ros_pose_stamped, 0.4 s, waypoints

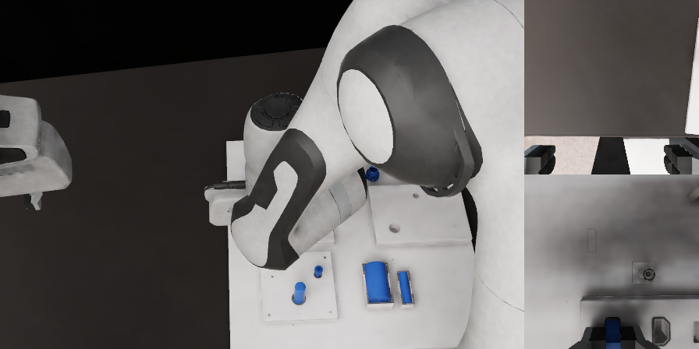R 409 -99 29, 0 -1 -100, -12 -99 1, 9. L 330 244 308, -2 0 -100, -1 -100 0, 78. Camera -112 9 963, 55 -9 -83, -16 -99 0
right_pose: {position: {x: 0.4093, y: -0.0991, z: 0.0285}, orientation: {x: 0.998, y: -0.058, z: -0.002, w: 0.004}}
right_gripper: {position: 0.0090}
left_pose: {position: {x: 0.3305, y: 0.2436, z: 0.3085}, orientation: {x: -1.000, y: 0.003, z: 0.009, w: 0.002}}
left_gripper: {position: 0.0780}

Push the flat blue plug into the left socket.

right_pose: {position: {x: 0.4094, y: -0.0991, z: 0.0275}, orientation: {x: 0.998, y: -0.057, z: 0.000, w: 0.001}}
right_gripper: {position: 0.0240}
